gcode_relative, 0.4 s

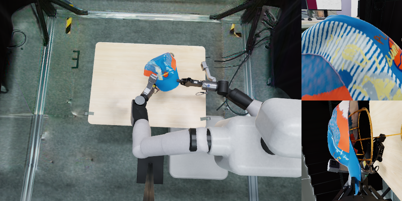R 339 246 218, 12 99 -9, -13 -7 -99, 7. L 414 343 118, 82 -47 -33, -50 -87 0, 4. Camera -6 393 1330, 20 1 -98, 4 -100 0

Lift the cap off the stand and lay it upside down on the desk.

T1 G91 G1 X7.6 Y-9.8 Z36.7 A4.7 B-0.6 C0.0 S0.0
T2 G91 G1 X0.0 Y0.0 Z0.0 A0.0 B0.0 C0.0 S0.0
